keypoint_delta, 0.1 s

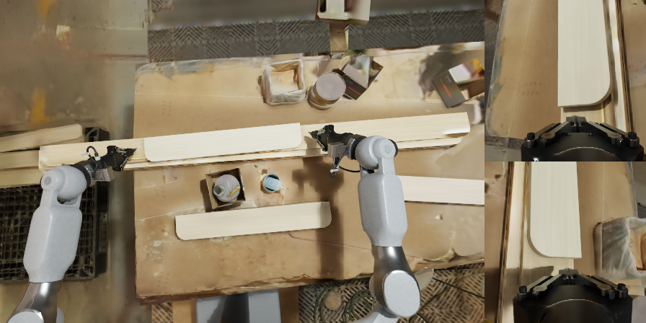R 255 958 251, -38 83 41, -8 -47 88, 0. L -405 960 188, 30 83 48, 9 48 -87, 0. Camera 1088, 0 99 14, 100 0 0

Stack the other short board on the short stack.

R490528498502500499501500499 L511527500498501498498501498
